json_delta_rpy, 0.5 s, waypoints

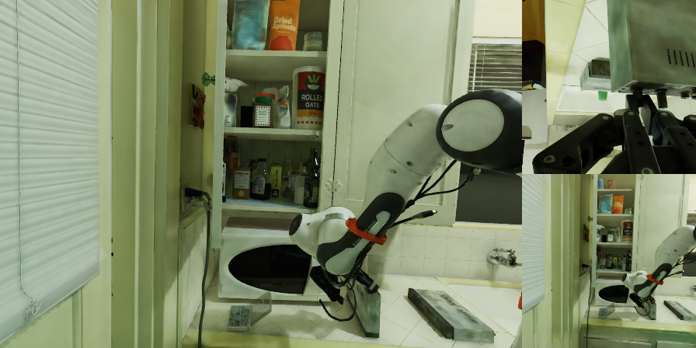R 473 -154 164, -11 -80 -60, 99 -15 3, 11. Camera -94 486 553, 92 -39 -6, -39 -92 4

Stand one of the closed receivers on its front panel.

{"arm": {"position": {"x": 6.8, "y": 6.1, "z": -7.6}, "rotation": {"roll": 1.2, "pitch": 1.5, "yaw": 0.2}, "grip": 0.00}}
